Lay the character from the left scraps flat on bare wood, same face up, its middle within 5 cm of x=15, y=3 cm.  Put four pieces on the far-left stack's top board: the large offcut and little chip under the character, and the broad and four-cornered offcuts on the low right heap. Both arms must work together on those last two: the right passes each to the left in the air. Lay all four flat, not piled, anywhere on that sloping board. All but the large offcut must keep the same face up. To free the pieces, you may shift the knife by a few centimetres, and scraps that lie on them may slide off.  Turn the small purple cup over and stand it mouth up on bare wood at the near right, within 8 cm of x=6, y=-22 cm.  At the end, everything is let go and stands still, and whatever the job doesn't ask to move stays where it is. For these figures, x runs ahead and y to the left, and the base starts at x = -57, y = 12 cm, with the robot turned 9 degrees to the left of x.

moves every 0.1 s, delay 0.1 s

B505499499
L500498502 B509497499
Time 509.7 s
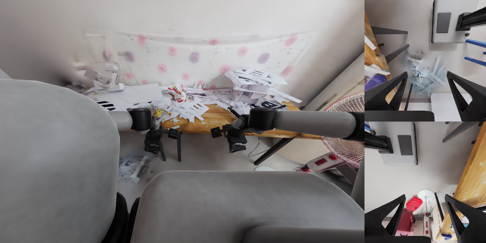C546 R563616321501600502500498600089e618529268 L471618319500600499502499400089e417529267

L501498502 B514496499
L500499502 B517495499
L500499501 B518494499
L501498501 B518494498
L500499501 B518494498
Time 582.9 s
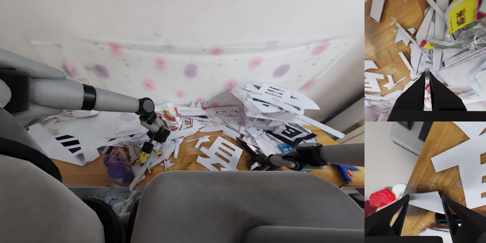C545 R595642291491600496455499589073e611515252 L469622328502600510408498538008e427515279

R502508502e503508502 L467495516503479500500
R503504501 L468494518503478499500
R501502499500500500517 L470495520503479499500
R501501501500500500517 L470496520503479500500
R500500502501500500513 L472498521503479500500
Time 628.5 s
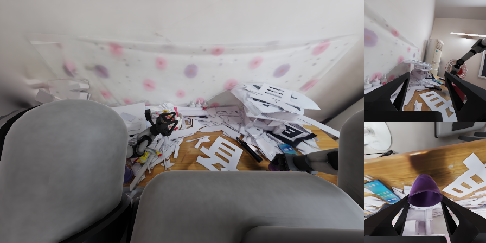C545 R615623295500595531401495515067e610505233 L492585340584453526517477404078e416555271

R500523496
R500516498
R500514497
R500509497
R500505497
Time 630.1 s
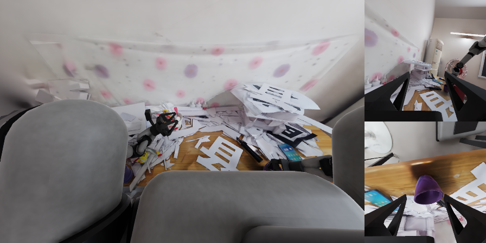C545 R615630292500596529401496515084e612508237 L492585340584453526517477404078e416555271

R500479504
R501481506
R500481504
R500480504
R500483505
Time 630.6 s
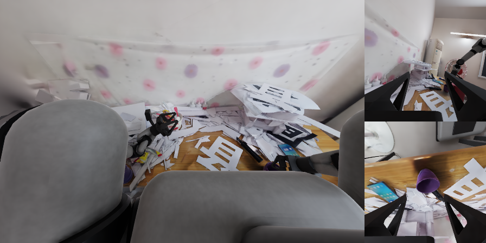C545 R616621292501596529401497515084e609503232 L492585340584453526517477404078e416555271

R499487503
R499488504
R499489504
R499489504
R499490504
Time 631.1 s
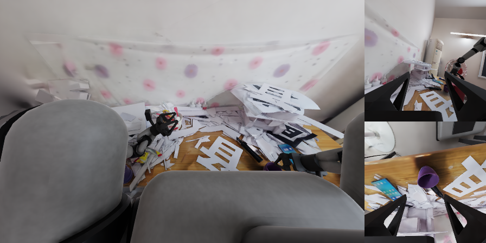C545 R616617292501596529401497515084e607501229 L492585340584453526517477404078e416555271

R499490504
R498490504
R498491504
R499494504
R499496504
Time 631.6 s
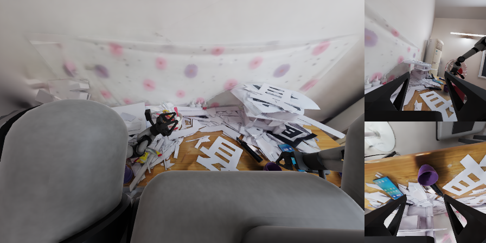C545 R616614292501596529401497515084e606500228 L492585340584453526517477404078e416555271

R499496503
R498496503
R499496503
R499497503
R499498502
hold
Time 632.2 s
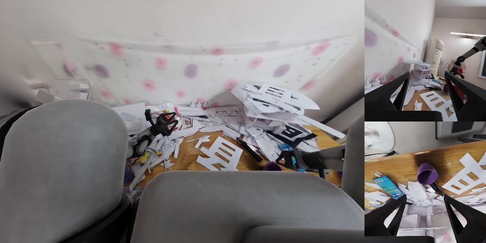C545 R616614293501595530401496515084e606500228 L492585340584453526517477404078e416555271

hold
hold
hold
hold
hold
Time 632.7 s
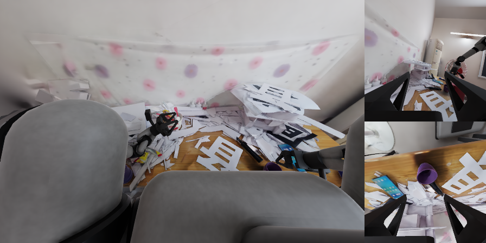C545 R616613293501595530401496515084e606500228 L492585340584453526517477404078e416555271

hold
hold
hold
hold
hold
